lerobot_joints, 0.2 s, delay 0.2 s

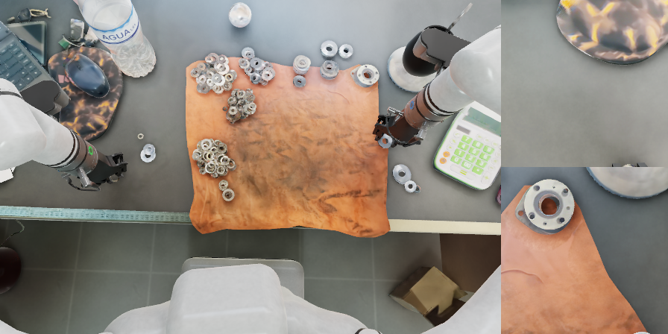R joints 57 56 -117 -77 -88 -100 237, 356 -301 36, 0 0 -100, -41 -91 0, 29. L joints -57 -50 120 105 79 94 -265, 282 248 31, 0 0 -100, 49 -87 0, 18. Camera 145 -6 716, 22 -2 -98, -1 -100 2
{"right_j1.pos": 56.8, "right_j2.pos": 55.5, "right_j3.pos": -117.1, "right_j4.pos": -76.9, "right_j5.pos": -87.9, "right_j6.pos": -100.2, "right_j7.pos": 237.2, "right_grip.pos": 47, "left_j1.pos": -57.4, "left_j2.pos": -49.5, "left_j3.pos": 119.8, "left_j4.pos": 104.6, "left_j5.pos": 79.0, "left_j6.pos": 94.3, "left_j7.pos": -264.9, "left_grip.pos": 28}

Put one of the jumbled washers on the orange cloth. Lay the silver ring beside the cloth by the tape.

{"right_j1.pos": 61.9, "right_j2.pos": 60.2, "right_j3.pos": -118.9, "right_j4.pos": -71.4, "right_j5.pos": -90.0, "right_j6.pos": -100.1, "right_j7.pos": 228.0, "right_grip.pos": 41, "left_j1.pos": -51.5, "left_j2.pos": -47.1, "left_j3.pos": 116.6, "left_j4.pos": 110.8, "left_j5.pos": 79.3, "left_j6.pos": 93.2, "left_j7.pos": -266.0, "left_grip.pos": 23}
